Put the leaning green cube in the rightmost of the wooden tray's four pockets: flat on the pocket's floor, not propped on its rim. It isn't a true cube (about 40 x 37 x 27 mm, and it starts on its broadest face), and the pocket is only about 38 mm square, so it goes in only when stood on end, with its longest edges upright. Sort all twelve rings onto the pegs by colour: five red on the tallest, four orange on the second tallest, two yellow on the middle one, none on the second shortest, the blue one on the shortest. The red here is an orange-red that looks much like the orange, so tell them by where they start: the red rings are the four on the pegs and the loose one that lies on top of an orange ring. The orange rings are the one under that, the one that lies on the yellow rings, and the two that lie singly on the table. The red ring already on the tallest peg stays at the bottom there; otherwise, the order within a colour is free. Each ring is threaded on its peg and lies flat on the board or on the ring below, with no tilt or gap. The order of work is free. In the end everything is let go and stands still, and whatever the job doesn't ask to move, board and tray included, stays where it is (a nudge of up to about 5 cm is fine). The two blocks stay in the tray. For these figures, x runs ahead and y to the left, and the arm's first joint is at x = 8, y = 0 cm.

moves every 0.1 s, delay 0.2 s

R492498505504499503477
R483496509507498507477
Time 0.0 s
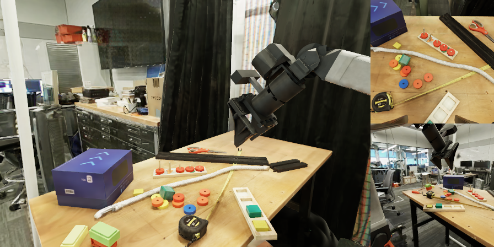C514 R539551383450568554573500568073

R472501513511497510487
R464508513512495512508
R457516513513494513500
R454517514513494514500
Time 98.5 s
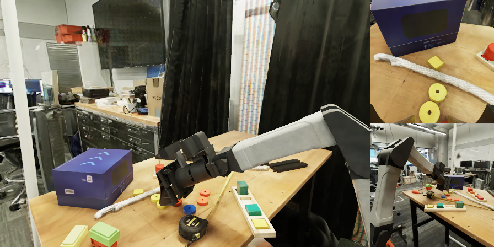C514 R483597389427552545552500585051

R499492496
R499492496
R499492496
R499492497
R499491498
R499490500
R498489501
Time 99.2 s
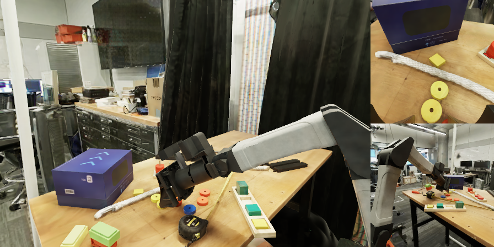C514 R483598388428553544552500586051

R498489501
R498490501
R499493501
R500495500
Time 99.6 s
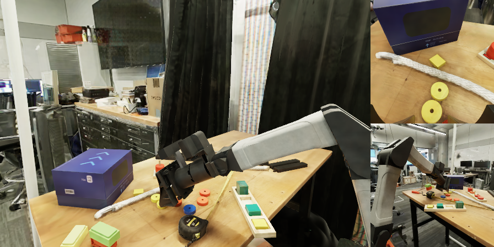C514 R483597388427553544552500586051

R500497500
hold
hold
hold
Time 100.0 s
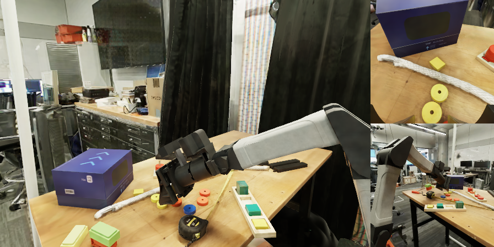C514 R483596388427552544552500586051

hold
R496503503
R493505506
R492505506
R492512506
R494521506499500497500
R494527506498500495500
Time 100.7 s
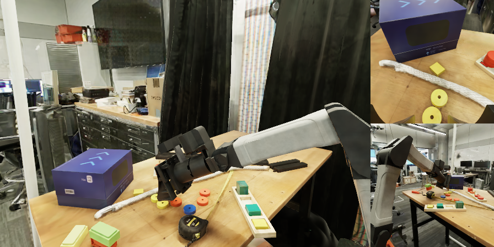C514 R481592389426549545552500586051

R495525506498500496500
R496523505498500496500
R498522504498500496500
R498523504498500496500
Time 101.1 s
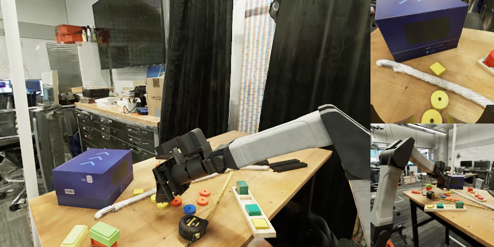C514 R480595389426550545552500586051

R498523503498500496500
R499521503498500496500
R499519503498500497500
R499518503498500497500
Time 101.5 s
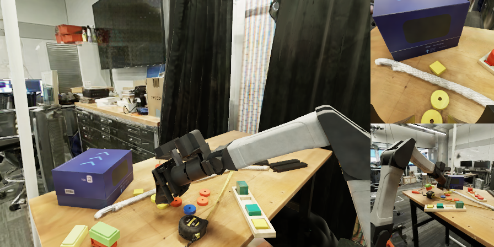C514 R480596390427551544552500586051

R499517503499500497500
R499517503499500497500
R500516503499500497500
R500510502
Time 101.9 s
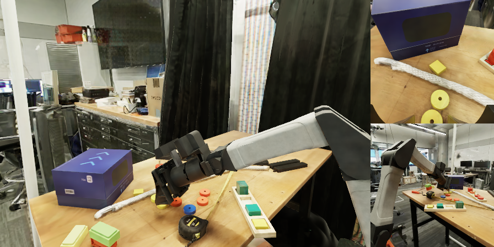C514 R480598390427552544552500586051

R500502501
hold
R500498501
R500498501
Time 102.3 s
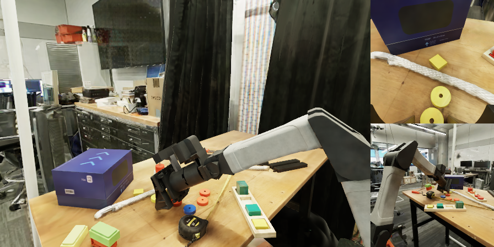C514 R480601390428554543551499586051

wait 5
R500499500500500500469
R500499500500500500469
R500493500500500501482
R500488500501500502488
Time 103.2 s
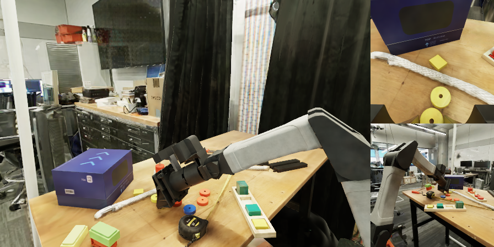C514 R479601390428554543551499586035

R500476499502500505488
R501464499504500507488
R504456502505501509490
R506450506505502510490
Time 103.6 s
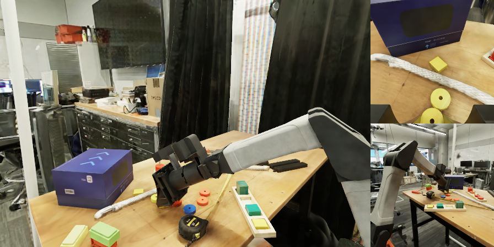C514 R479600390428553544551499586032

R511459518505505508490
R516471529504507506490
R521482538502509504490
R524488541502510503490
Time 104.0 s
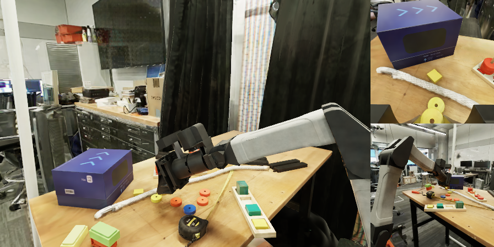C514 R480589393425546547553499585032

R523490539502510503490
R521492537502509503490
R520495538501509502490
R520496540501509502490
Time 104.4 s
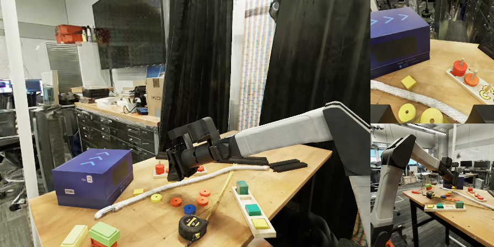C514 R488587406430544556562499579032

R514500530501507501490
R515505529500507501490
R514507529499507500490
R514506531499507500490
